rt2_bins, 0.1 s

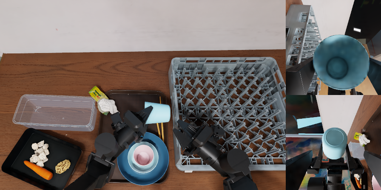R 255 -66 218, 71 70 0, 0 0 -100, 86. L 306 26 221, 68 -73 0, 0 0 100, 69. Camera 61 57 837, 46 -2 -89, -4 -100 0

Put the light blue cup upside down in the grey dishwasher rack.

0 128 128 128 128 128 128 0 128 128 129 128 128 128 99
